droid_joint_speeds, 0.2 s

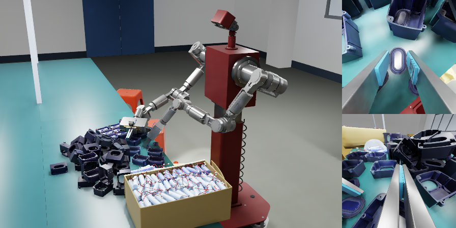R joints 136 -94 66 24 -73 44 -107, 560 -62 57, 48 85 -23, 87 -49 1, 0. L joints -114 -111 155 -72 6 70 -34, 467 -42 18, 47 -34 -82, -59 -81 0, 30. Camera 943 1681 840, -32 -88 -34, -94 34 0

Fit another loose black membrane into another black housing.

[0.00, 0.00, 0.00, 0.00, 0.00, 0.00, 0.00, 1.00, 0.07, -0.06, -0.09, -0.01, 0.10, 0.02, 0.10, 0.70]
